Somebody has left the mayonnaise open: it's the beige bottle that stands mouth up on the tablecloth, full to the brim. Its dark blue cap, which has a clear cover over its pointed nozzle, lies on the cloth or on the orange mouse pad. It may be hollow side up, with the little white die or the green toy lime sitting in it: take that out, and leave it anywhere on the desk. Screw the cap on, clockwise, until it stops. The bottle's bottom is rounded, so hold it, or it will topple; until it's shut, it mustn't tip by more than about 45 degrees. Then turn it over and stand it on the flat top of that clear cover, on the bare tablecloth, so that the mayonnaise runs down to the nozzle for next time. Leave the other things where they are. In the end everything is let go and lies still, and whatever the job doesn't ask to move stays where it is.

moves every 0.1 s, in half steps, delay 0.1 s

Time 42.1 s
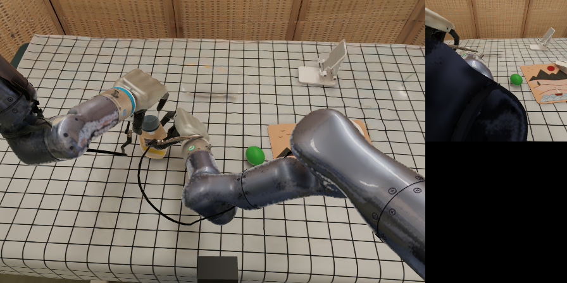C556 R465655360408537509512507599036e538581299 L463639362497600498541503591070e435534312

L498504489504394505500
L502504484502392504500e625556494
L504506478500390503500
L506508479500402500500
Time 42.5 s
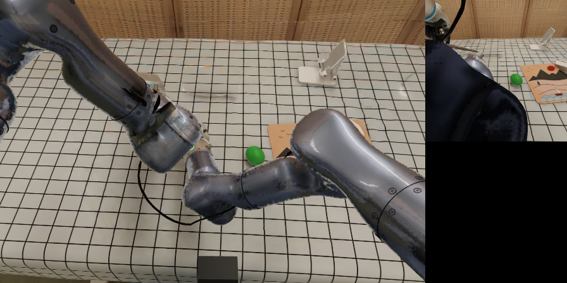C556 R465655360408537509512507599036e538581299 L462638363495600499472499596070e459543313

L505508486503414500500
L504508488501452498500
L504508488500484497500
L502502494
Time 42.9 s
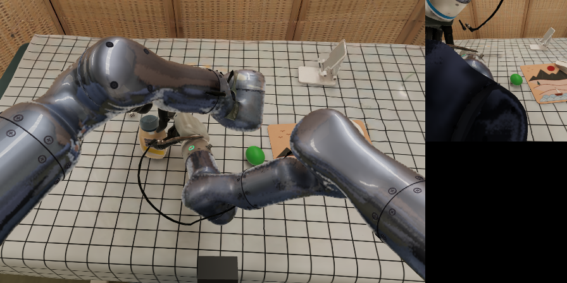C556 R465655360408537509512507599036e538581299 L463639361496600498432499573070e474556308

hold
hold
L498500499499500502460
L500504500500500500460
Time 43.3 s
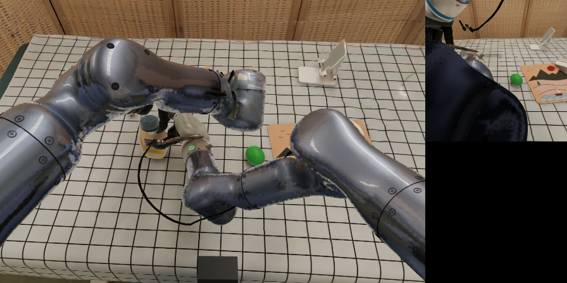C556 R465655360408537509512507599036e538581299 L463639361496600498431499573063e474556308

L501504498500500500460
L501504498500500500462
L501504498500500500462
L501504498500500500462
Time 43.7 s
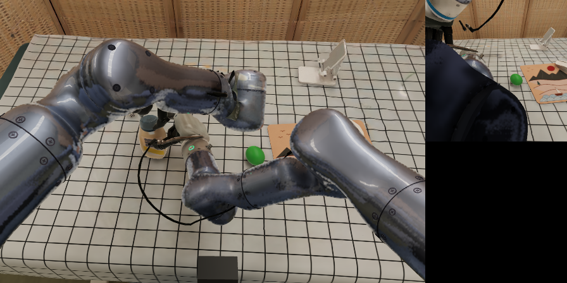C556 R465655360408537509512507599036e538581299 L463639361496600498431498572044e474556308

L501506498498516499490
L501506498498532499490
L500504500496538499490
L500502500496538499490
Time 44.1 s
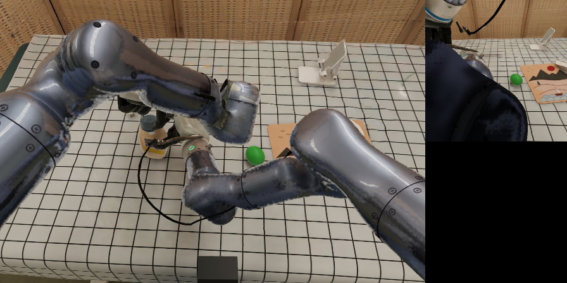C556 R465655360408537509512507599036e538581299 L463639361495600499442498581044e470551310

L498504499497538498490
L498502499495538496490
L500502497494538498490
L500502500497538498490
